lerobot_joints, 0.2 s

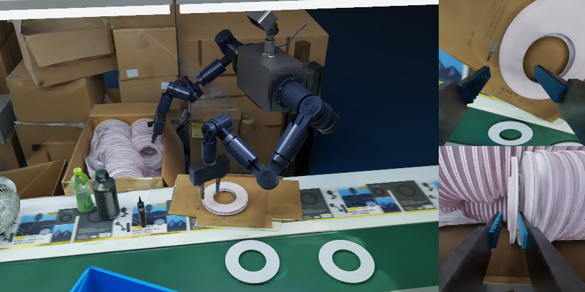R joints 146 -84 26 84 33 -102 -101, 564 -267 24, 33 -10 -94, -32 -95 -1, 22. L joints -134 -78 144 -103 -46 116 18, 490 294 75, 0 0 -100, -99 -11 0, 64. Torso joints 529. Base. Camera 997 1493 1201, -34 -75 -56, -91 42 0
{"right_j1.pos": 146.5, "right_j2.pos": -84.3, "right_j3.pos": 26.3, "right_j4.pos": 84.2, "right_j5.pos": 32.6, "right_j6.pos": -101.9, "right_j7.pos": -100.9, "right_grip.pos": 24, "left_j1.pos": -133.6, "left_j2.pos": -77.6, "left_j3.pos": 143.8, "left_j4.pos": -103.5, "left_j5.pos": -46.3, "left_j6.pos": 116.0, "left_j7.pos": 18.4, "left_grip.pos": 69, "t1.pos": 528.9, "forward.pos": 0.0, "left.pos": 0.0, "turn_left.pos": 0.0}

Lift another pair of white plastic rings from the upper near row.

{"right_j1.pos": 146.1, "right_j2.pos": -84.7, "right_j3.pos": 25.7, "right_j4.pos": 82.3, "right_j5.pos": 32.2, "right_j6.pos": -100.0, "right_j7.pos": -101.2, "right_grip.pos": 24, "left_j1.pos": -133.6, "left_j2.pos": -77.6, "left_j3.pos": 143.8, "left_j4.pos": -103.5, "left_j5.pos": -46.3, "left_j6.pos": 116.0, "left_j7.pos": 18.4, "left_grip.pos": 70, "t1.pos": 528.9, "forward.pos": 0.0, "left.pos": 0.0, "turn_left.pos": 0.0}
